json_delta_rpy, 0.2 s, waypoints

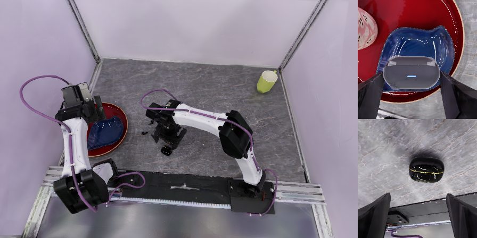R 162 86 70, 5 5 -100, -43 -90 -7, 72. L 224 398 164, 58 21 -79, 37 -93 3, 68. Camera -191 6 919, 50 3 -87, 7 -100 1

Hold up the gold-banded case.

{"right": {"position": {"x": -9.0, "y": -8.3, "z": -18.7}, "rotation": {"roll": -2.9, "pitch": 2.5, "yaw": 0.0}}, "left": {"position": {"x": -1.6, "y": 6.2, "z": -5.4}, "rotation": {"roll": 0.6, "pitch": 0.6, "yaw": 2.4}, "grip": 0.33}}
